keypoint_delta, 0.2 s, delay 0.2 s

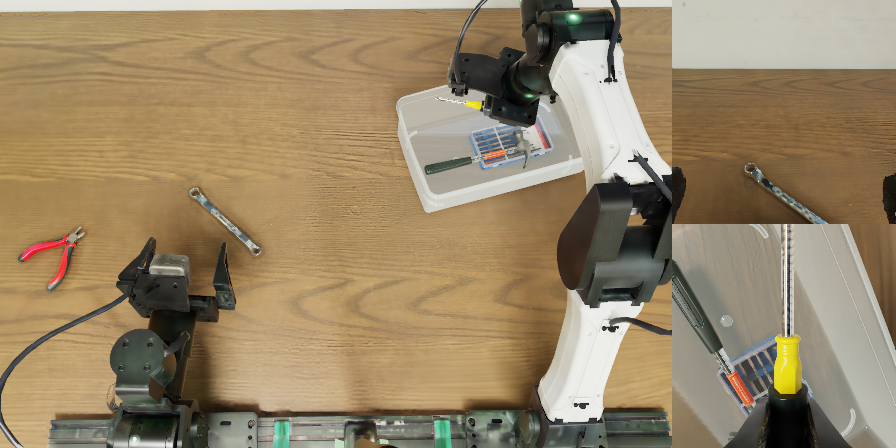R 243 773 459, -15 97 21, 20 -18 96, 16. L -199 742 219, 7 15 99, 100 1 -7, 94. Camera 904, 0 95 33, 100 0 0

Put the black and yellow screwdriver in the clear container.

R495572517504498485496509454 L500500500500500500500500500
